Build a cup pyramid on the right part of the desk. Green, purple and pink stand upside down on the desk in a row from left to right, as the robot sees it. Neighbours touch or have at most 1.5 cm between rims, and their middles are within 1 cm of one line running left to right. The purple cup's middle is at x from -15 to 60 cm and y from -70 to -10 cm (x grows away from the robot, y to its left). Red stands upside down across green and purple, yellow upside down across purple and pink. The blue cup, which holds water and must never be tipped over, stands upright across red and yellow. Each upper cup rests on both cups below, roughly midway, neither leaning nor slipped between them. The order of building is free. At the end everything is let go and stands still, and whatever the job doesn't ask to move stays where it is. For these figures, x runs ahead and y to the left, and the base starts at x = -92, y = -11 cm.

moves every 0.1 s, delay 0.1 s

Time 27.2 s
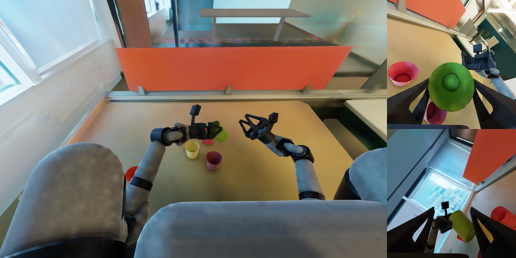C546 R553611371426465558500586551076e577610260 L526622366587525542548436440075e456608265

R475500500 L486488503493494480500
R476500500499500500500 L486489503493494481500
R476500500497500500500 L485490503493494481500
R477500500496500500500 L486490502493495481500
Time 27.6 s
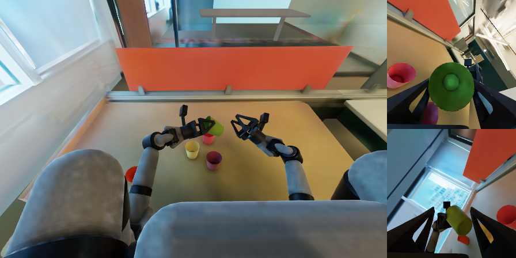C546 R543611371426466558500587550076e572612259 L519617368586506550534421449075e461611261

R485499499 L492494501495497488500
R486499499497500501500 L494494500496497489500
R486500499496500501500 L493492501496497488500
R485498499497499501500 L490495502495496489500
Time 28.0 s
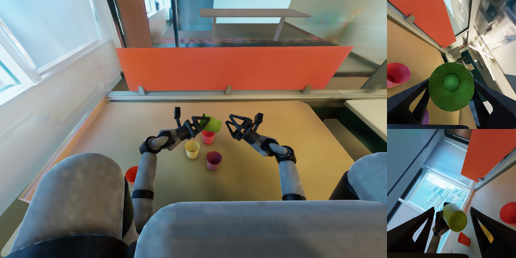C546 R537612371426470560501589546076e568613258 L515614369584494555522413456075e465613259

R489498499 L494496501496498492500
R492498500497500501500 L496496501497498492500
R491499500496500501500 L495497501496497490500
R490498499496500501500 L495497501495496489500e517502495
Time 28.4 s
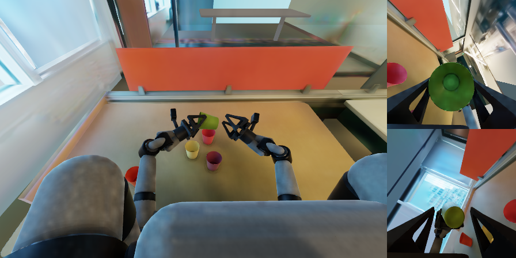C546 R534612371426472561501590543076e566614258 L512612370580486558513409460075e469614258

R491498499496499501500 L495498500496497491500
R492498499494499501500 L496497500496497491500
R493499500492500501500 L496497501496497490500
R495496500495500501500 L498499500497498493500
